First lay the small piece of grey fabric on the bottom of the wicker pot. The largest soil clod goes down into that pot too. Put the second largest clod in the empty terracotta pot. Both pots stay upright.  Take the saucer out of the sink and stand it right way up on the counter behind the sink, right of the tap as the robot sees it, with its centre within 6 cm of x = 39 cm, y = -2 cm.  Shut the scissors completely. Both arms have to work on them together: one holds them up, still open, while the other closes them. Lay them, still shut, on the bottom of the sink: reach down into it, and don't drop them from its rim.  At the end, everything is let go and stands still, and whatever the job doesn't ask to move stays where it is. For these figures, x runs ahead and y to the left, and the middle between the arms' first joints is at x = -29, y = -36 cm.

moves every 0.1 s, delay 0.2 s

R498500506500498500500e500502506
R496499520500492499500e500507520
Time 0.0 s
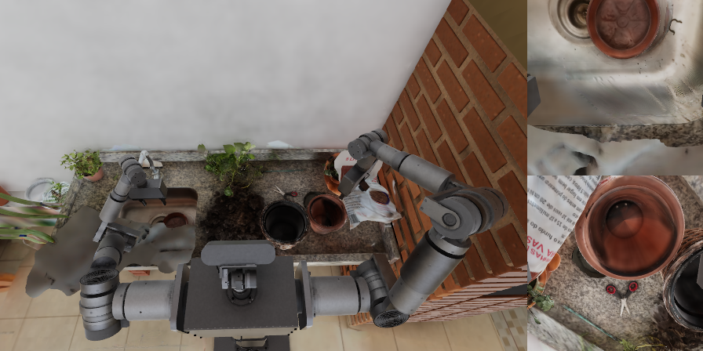C557 R582732387499600500431499428080e610627321 L383784397502600497600498503080e349763353

R491500538500486498500e500514538
R487504553500483498500e500523553
R487509560500482499500e500531560
R489514562499483500500e500538561
R494519557498485501500e499542558
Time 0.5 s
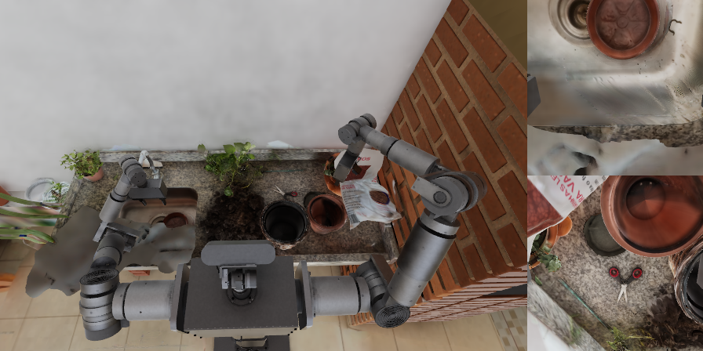C557 R576732413501600503455503411080e609636339 L383784397502600497600498503080e349763353

R499522548498490501500e499540548
R503522534498494501500e499534536
R502516519498497501500e500523522
R502509505e500510509
R501503500
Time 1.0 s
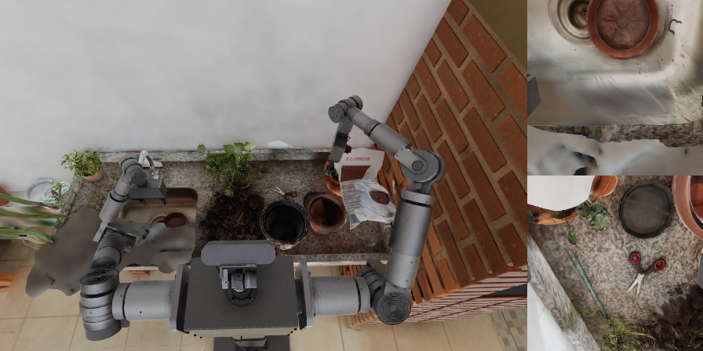C557 R575740432499600501468500405080e609650358 L383784396502600497600498503080e349763353

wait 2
R502501499
R502501499
hold
R498504499499501497500e496501503
R490516497499503493500e487506509
R479528495499506489500e478511516
R472535492500507485500e470516521
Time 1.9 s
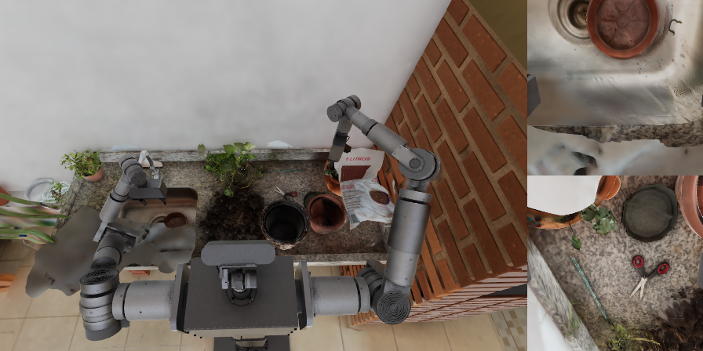C557 R575743432504600500465502406080e606654361 L383784396502600497600498503080e349763353

R468536492502506486500e468519521
R470531493503504489500e472517517
R480520495502502493500e481512511
R491509497e492505505
R498503498
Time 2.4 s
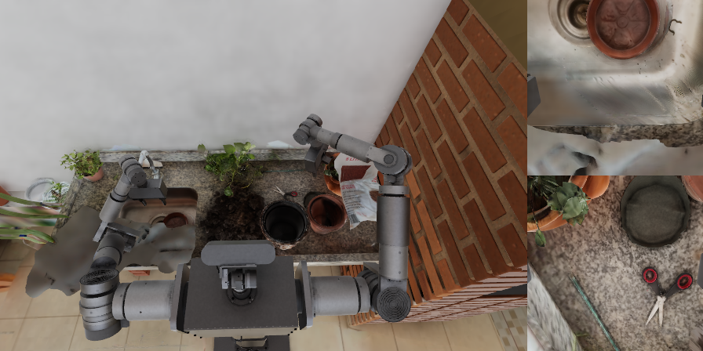C557 R561758429525597503456514411080e594660368 L383784396502600497600498503080e349763353

hold
hold
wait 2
R499501500e501502501
R497506499500504501500e502507504
R495513498500508502500e504513507
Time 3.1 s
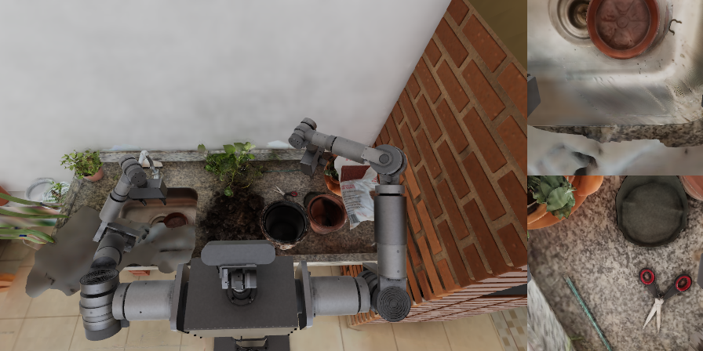C557 R561759428526597503455515412080e593664371 L383784396502600497600498503080e349763353

R494519497499511502500e506519510
R492523495499514503500e508525512
R491528494500517503500e511529513
R491531493499520503500e511533514
R491532492499522504500e512537513
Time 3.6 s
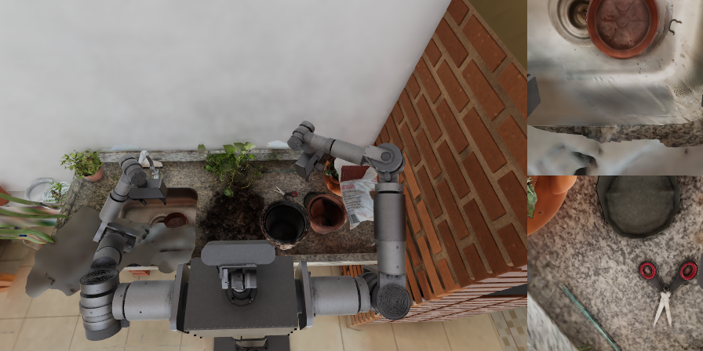C557 R557768427522598498435513425080e596673375 L383784396502600497600498503080e349763353

R492533492499524503500e513540512
R494533493499525502500e512541510
R495533492499526502500e513542508
R497531492498526502500e513540506
R499530493498525501500e512540504
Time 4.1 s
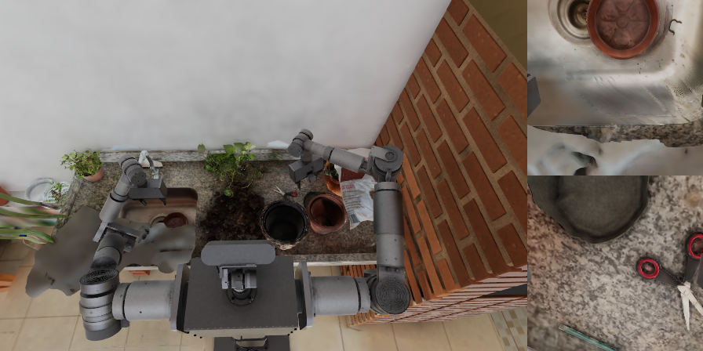C557 R554784423514598489408509463080e601691380 L383784396502600497600498503080e349763353

R501527493498524500500e511536502
R502524494498522500500e511533500
R503522495499520500500e510529499
R503518495499517500500e508523498
R504513496499512499500e505517499
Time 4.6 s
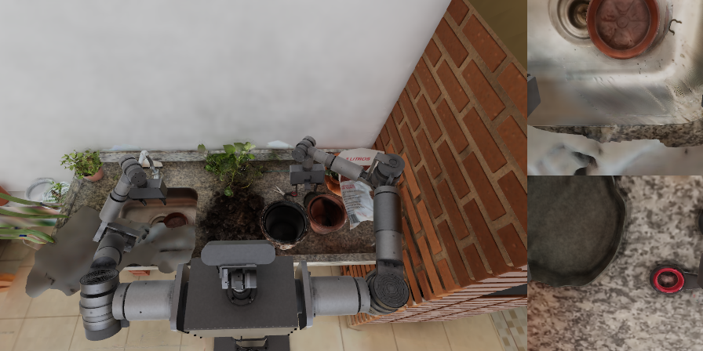C557 R554797421507598482401509506080e606708382 L383784396502600497600498503080e349763353

R502508498499506499500e502510499
R500503499e500504500
hold
hold
hold
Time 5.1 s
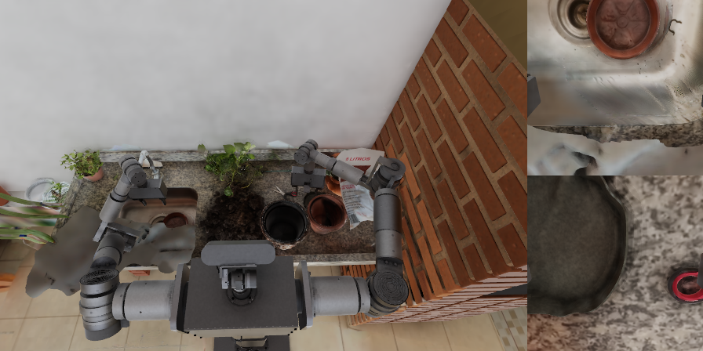C557 R555800419506598480402510517080e608715382 L383784396502600497600498503080e349763353

hold
R499505499500501501463
R498510499500502501463
R499513498500502500482
R498512497
R499512497
R500512497
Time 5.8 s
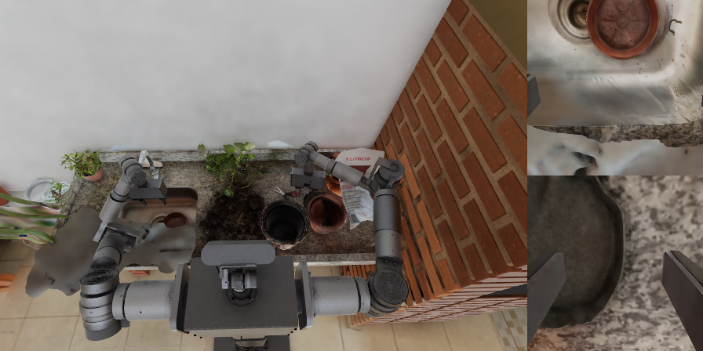C557 R555805419505598480402509519045e608717382 L383784396502600497600498503080e349763353

R501512497
R501512497
R501511497
R501510497
R501505499499500500460
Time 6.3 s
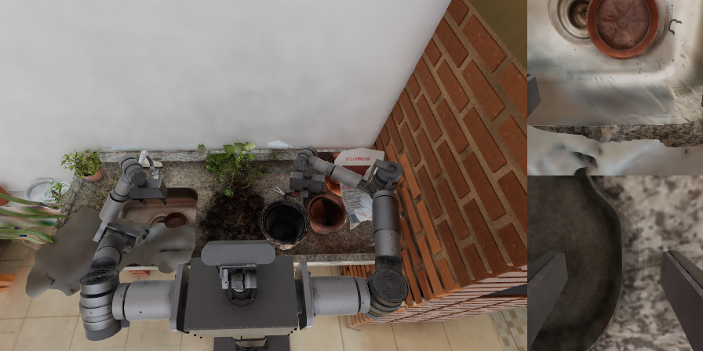C557 R555811418505598480402509519045e608719381 L383784396502600497600498503080e349763353

R500502500499500500460
R500500500500500500475
R500500500500500500494
hold
hold
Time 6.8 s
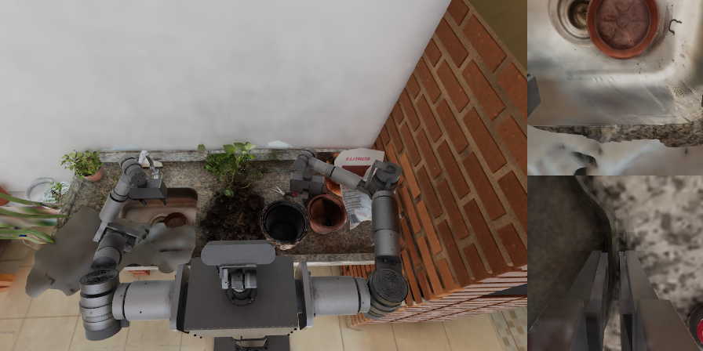C557 R555812417505598479402510519005e607720381 L383784396502600497600498503080e349763353

hold
R494491504500495500496
R488482509500490500496
R485484510501487500496
R486490508501486500496
R491495504500490500497
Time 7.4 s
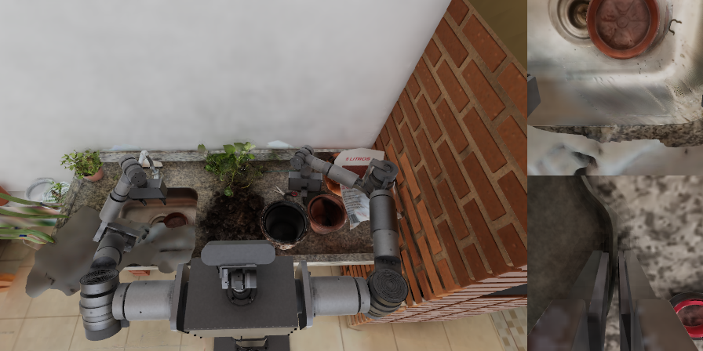C557 R552808420508598480401509506004e604719382 L383784396502600497600498503080e349763353

R496498502500488500497
R499499502500483500497
R499499501500482500497
R500499501500481500497
R500500501500481500497
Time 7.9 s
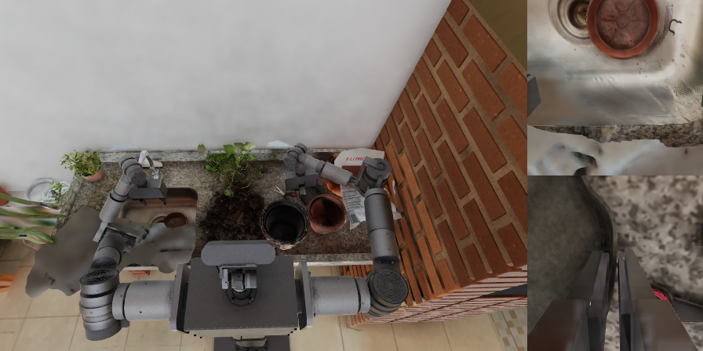C557 R549806421513598483403509479004e599717383 L383784396502600497600498503080e349763353

R500500500500482500497
R500500500500482500497
R500500501500482500497
R500500501501482500497
R501499501501482500497
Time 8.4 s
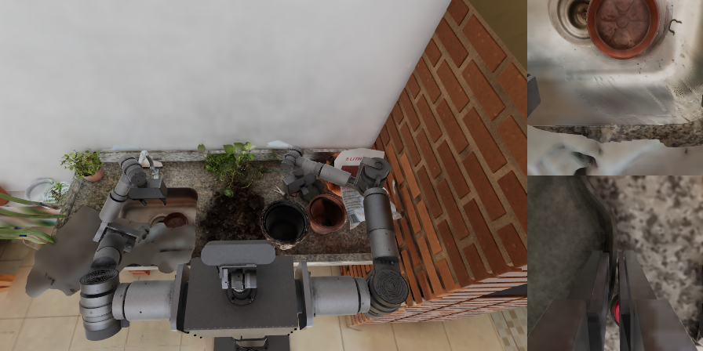C557 R550806421518598488417509445004e598716383 L383784396502600497600498503080e349763353

R503500503500481500497
R504502505500481499497
R506503507500482499497
R508504509500482500497
R509505510500483500497
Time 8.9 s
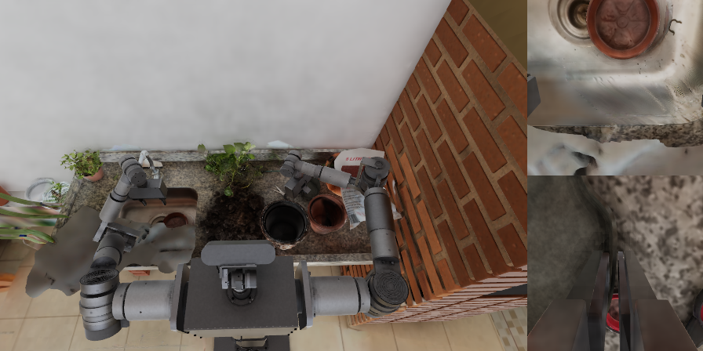C557 R551807423521598496442510419004e599715383 L383784396502600497600498503080e349763353

R509505509500483500497
R508506508500484500497
R508507507500485500497
R505508504500492500497
R503508501
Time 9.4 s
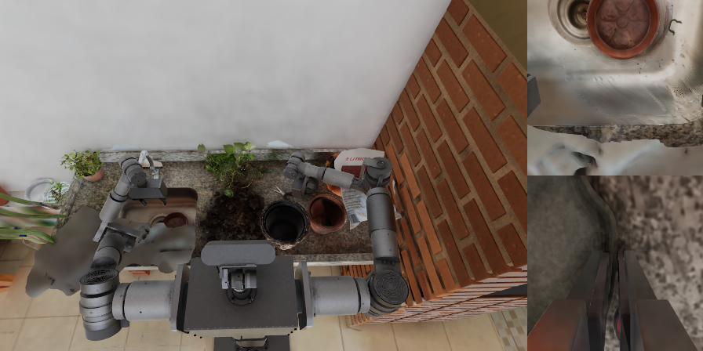C557 R555809429521598504471510405004e602716383 L383784396502600497600498503080e349763353

R501505501500500500533
R500502500500500500533
R500500500500500500517
hold
hold
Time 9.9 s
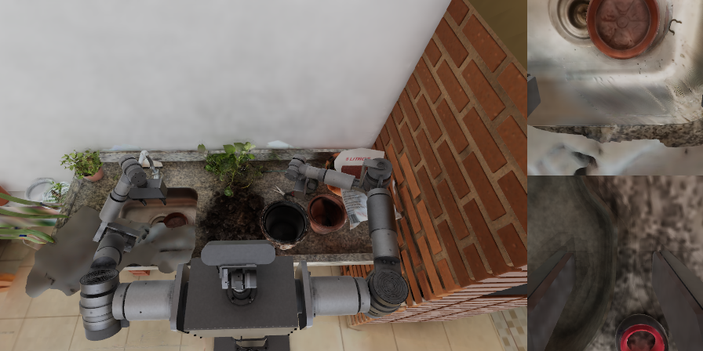C557 R555812429521598504473510404036e603716383 L383784396502600497600498503080e349763353

hold
R499485507499498501508
R498471514499495503508
R500470527499492506500
R504474536498490508500
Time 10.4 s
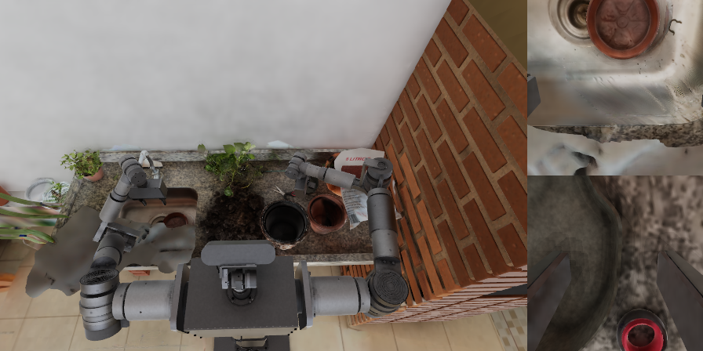C557 R554805433517598504479507402044e602714383 L383784396502600497600498503080e349763353

R506476537498490508500
R506476537498490508500
R505477537498490508500
R504477537498490508500
R501487521499495504500
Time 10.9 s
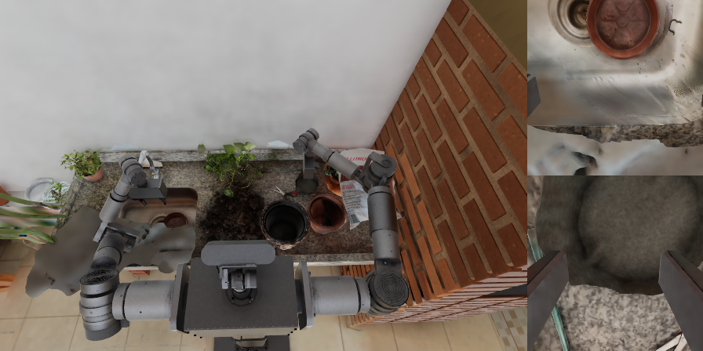C557 R558794451504600501498501400044e598710383 L383784396502600497600498503080e349763353

R496496505
R498500500
hold
hold
R501505500500502500500
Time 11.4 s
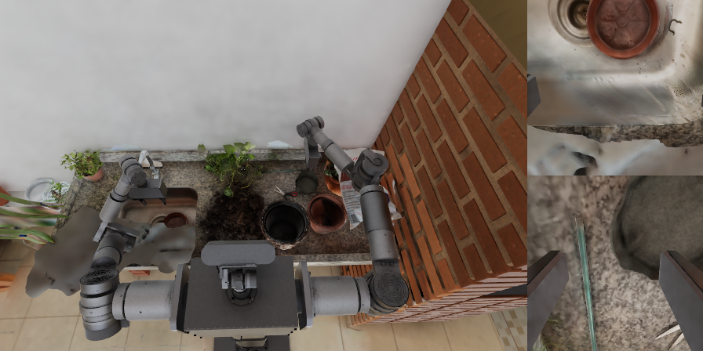C557 R558790457500600501503501400044e591709384 L383784396502600497600498503080e349763353

R503510499500504501500
R504512499499505501500
R505512500499505500500
R503512500500503500500
R502512500500502500500
R502512499
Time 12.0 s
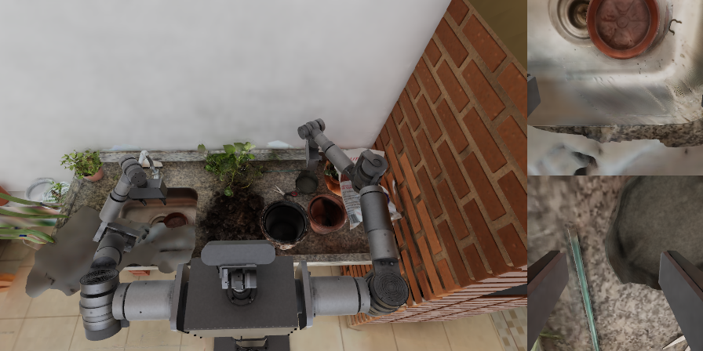C557 R559796456499600500495500400044e591712384 L383784396502600497600498503080e349763353

R500513499
R500512500
R500512500
R500511500
R500509499
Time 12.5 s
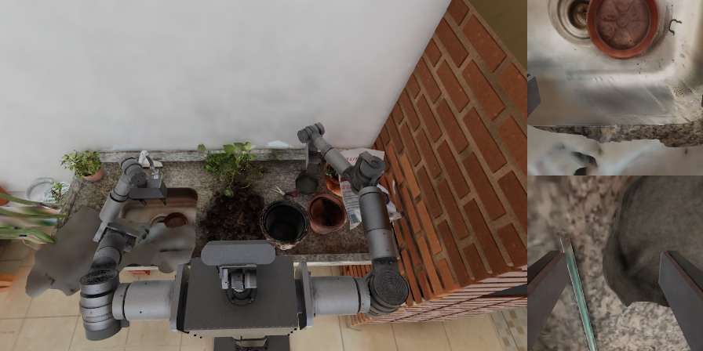C557 R559802456499600500494500400044e591715384 L383784396502600497600498503080e349763353

R500505499500500500460
R500502500500500500460
R501500501500500500476
R500500500500500500495
hold
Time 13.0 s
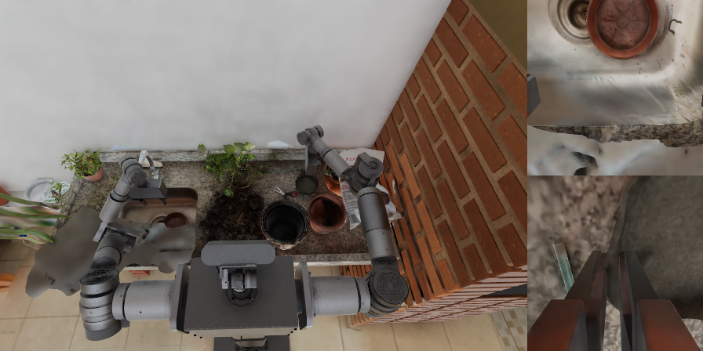C557 R559804456499600499494499400004e591716384 L383784396502600497600498503080e349763353

hold
hold
R491479500501500501496
R481459500502500502496
R473454502504499503497
R467457502504499504497
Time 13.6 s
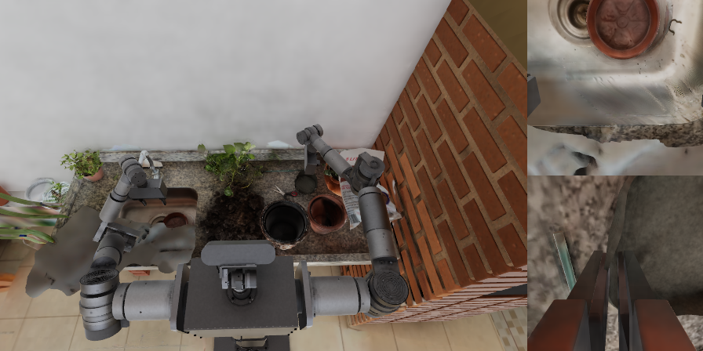C557 R555797456498600501494500400004e591713384 L383784396502600497600498503080e349763353

R466457498504500504497
R466455495504500504497
R471456485504498504497
R477458476503498503497
R488461467502497501497
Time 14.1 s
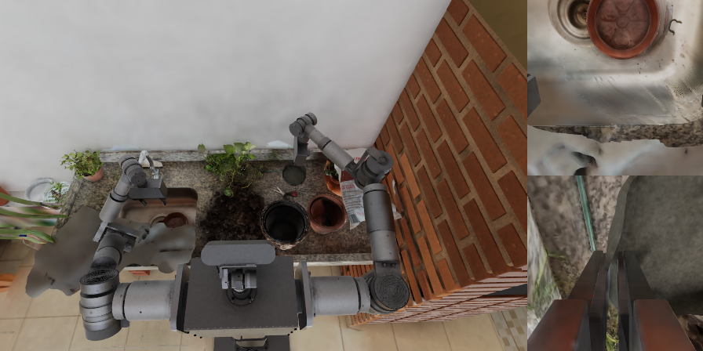C557 R537774452490599507494506400004e594701383 L383784396502600497600498503080e349763353

R494465462502497500497
R499467459502497500497
R501468457502497501497
R501469457502497501497
R501469458502497500497
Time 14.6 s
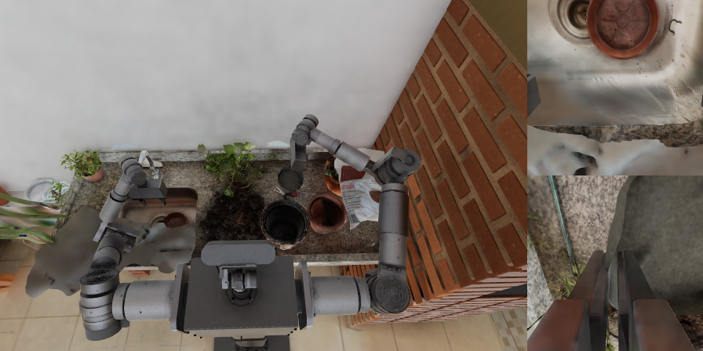C557 R533755428487599508499508400004e608689378 L383784396502600497600498503080e349763353

R500468456502497500497
R499468457502497500497
R499468456501497500497
R499469458501497501497
R499469457502497501497
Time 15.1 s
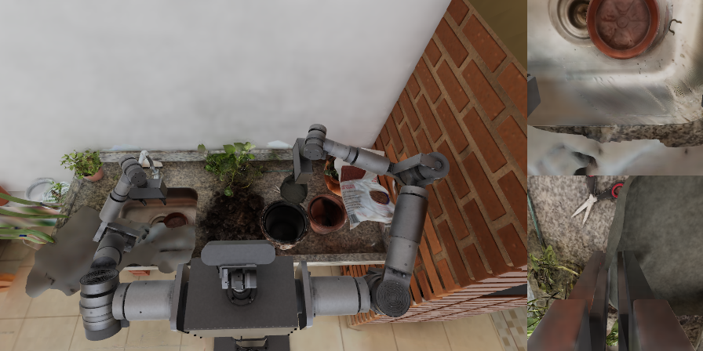C557 R533741405487599509504509401003e617679372 L383784396502600497600498503080e349763353

R499469457502497501497
R499468456502497500497
R499468457502497500497
R499481476502498500497
R500494496
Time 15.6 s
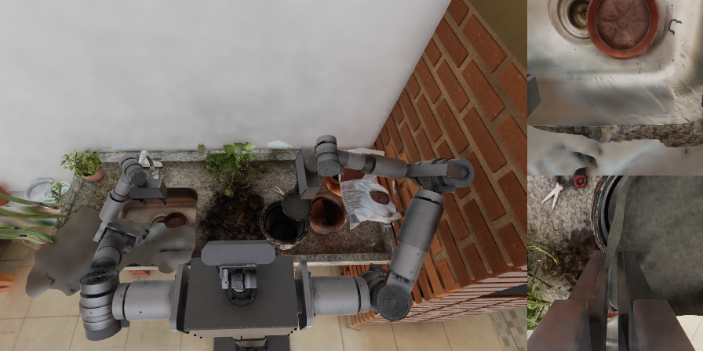C557 R533724380485598510509511401003e621669366 L383784396502600497600498503080e349763353

hold
hold
R497504501500499500497e499500501
R490516504501496500497e495500503
R482533508502493500497e489500505
R477548509503489498497e482499508
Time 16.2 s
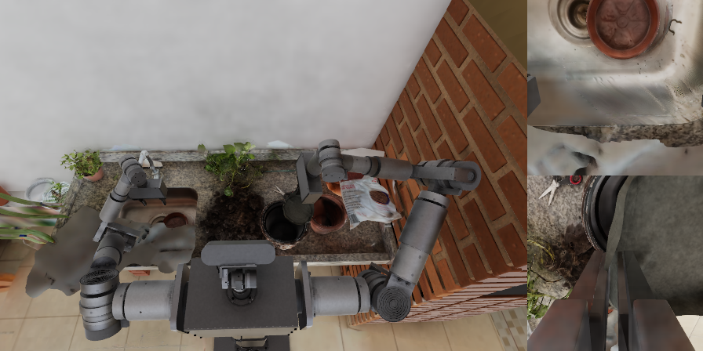C557 R530727381484598512513514402003e619666365 L383784396502600497600498503080e349763353

R476560509504486497497e476498509
R479567506504483496497e474498509
R484572503504480496497e472498509
R490570499504479496497e472498508
R497566495503479495497e472497507
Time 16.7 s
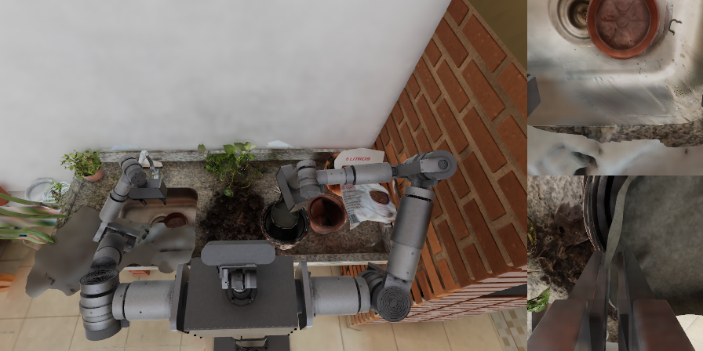C557 R518756385483597515539521410003e609665368 L383784396502600497600498503080e349763353

R503558492502479495497e473497505
R506547491502482496497e478497504
R507535491501486497497e483498502
R506521494500492498497e489499501
R503508498e496500500
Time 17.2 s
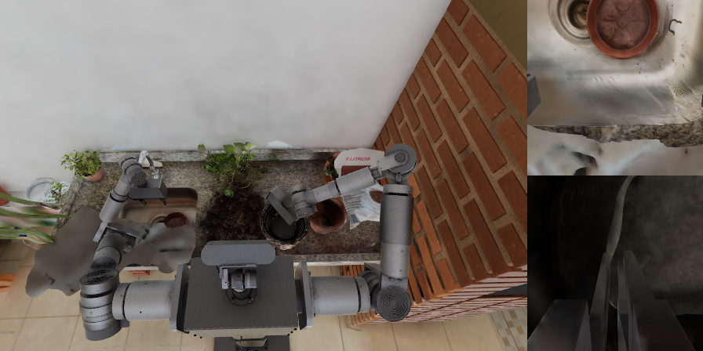C557 R518785382483598514569522431003e598664370 L383784396502600497600498503080e349763353

hold
hold
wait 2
R501505500
R501510500500499500497
R501511499
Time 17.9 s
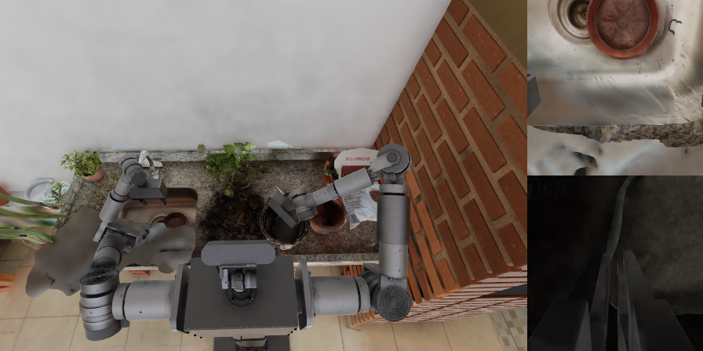C557 R519787382483598514571522433003e596665371 L383784396502600497600498503080e349763353

R500510499
R500509500
R501509500
R501505499500500500521e494499500
R500502499500500500521e495496499
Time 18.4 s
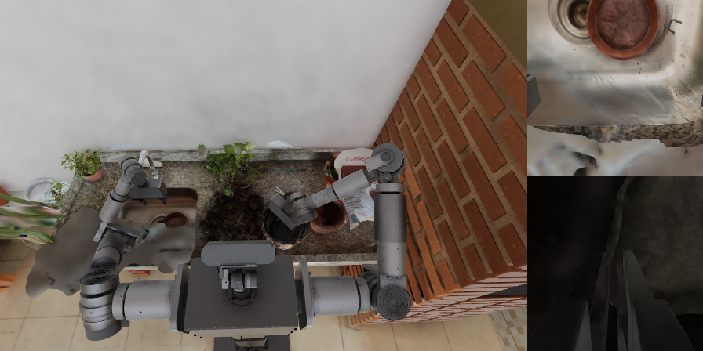C557 R519792382483598513571521433003e594667372 L383784396502600497600498503080e349763353

R500500501501500499509
hold
hold
hold
R502478497499502500500
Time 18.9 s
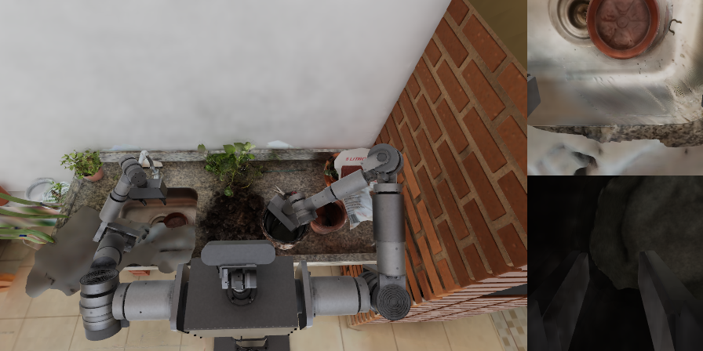C557 R519793381484598513571521433024e593664371 L383784396502600497600498503080e349763353

R504456494498505499500
R499447499497511498500
R495449501495515497500
R489451505496516498540
R485453508497517499540
R484456511497517498537
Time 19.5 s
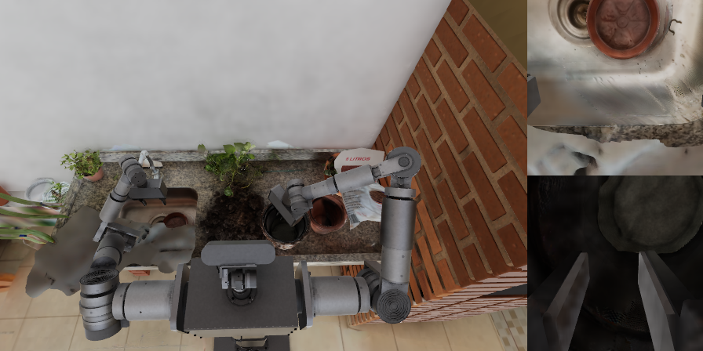C557 R519769379491599507556511418043e594654364 L383784396502600497600498503080e349763353

R483458512497517498517
R482458511497517498500
R482458511498517498500
R482458511498517498500
R482458511497517498500
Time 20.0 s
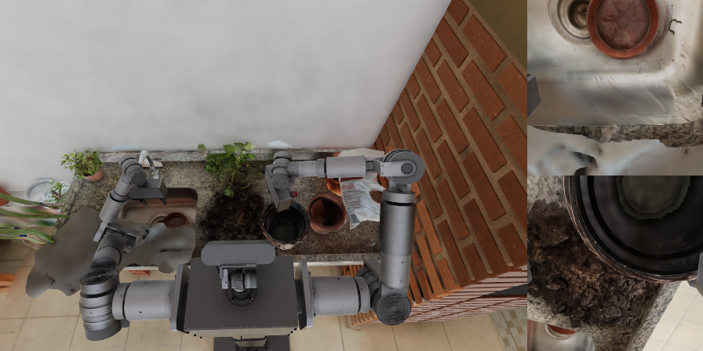C557 R510744385498600502523503403080e586648359 L383784396502600497600498503080e349763353

R488476507498510499500
R496495502
hold
hold
hold
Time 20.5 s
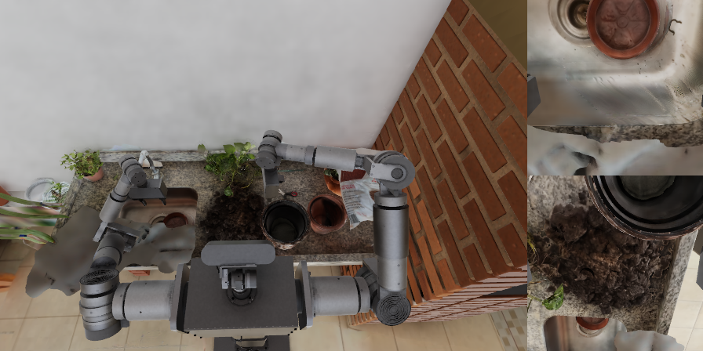C557 R507735387499600500511500401080e579648358 L383784396502600497600498503080e349763353

R498506504500503500500e498503503
R494521515499510501500e492514513
R489542528499519501500e485528524
R486562536498526500500e478541531
R485577538498530500500e472551533
R486585533498531499500e472557531
R488585528499529498500e471558526
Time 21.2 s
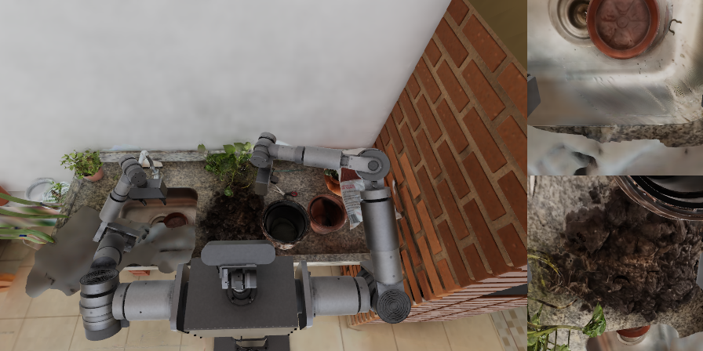C557 R501759403498600500471499404080e571662367 L383784396502600497600498503080e349763353

R489577518499524499500e475553518
R491562509499517499500e481543512
R495538503499510499500e487527506
R497516499499503500500e495511502
R499504500
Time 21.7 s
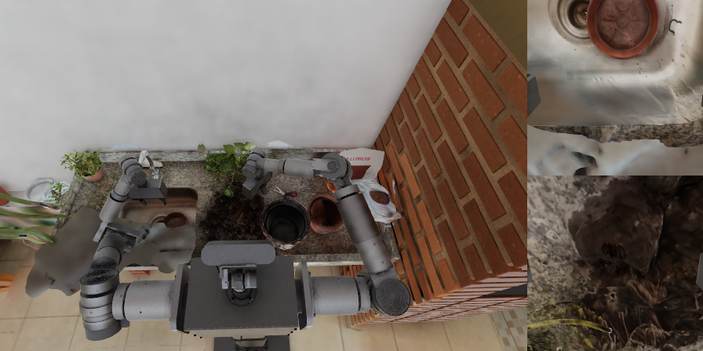C557 R496793413499600499436499424080e560684376 L383784396502600497600498503080e349763353

hold
hold
hold
R499505501
R497510501
R497512501500501499500
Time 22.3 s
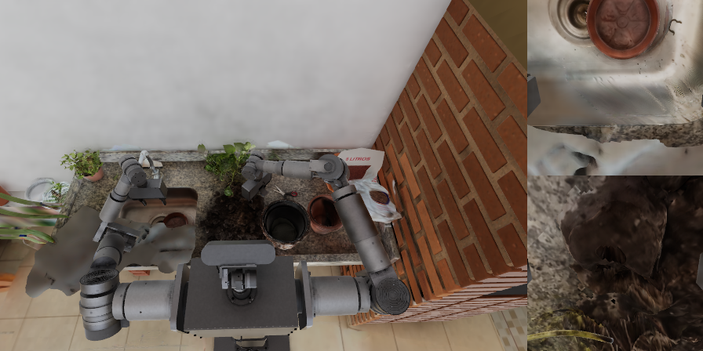C557 R495794414499600500435499424080e559687377 L383784396502600497600498503080e349763353

R497513501e501519505
R498513500e505521506
R497514497
R500513499
R500512499
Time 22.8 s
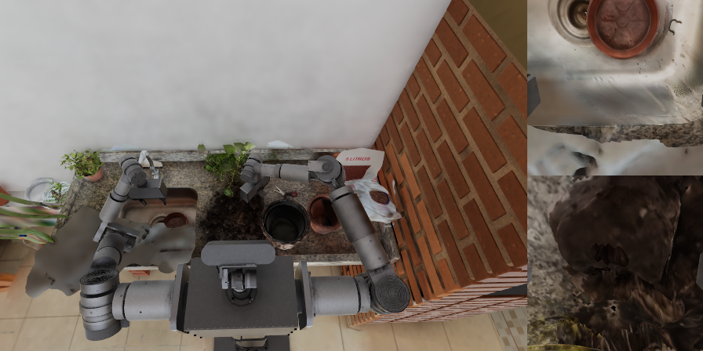C557 R494801414500600500435500424080e559694378 L383784396502600497600498503080e349763353

R500511500e505516504
R500510500e507518505
R499507498499500501460
R500503499500500500460
R501501500500500500460
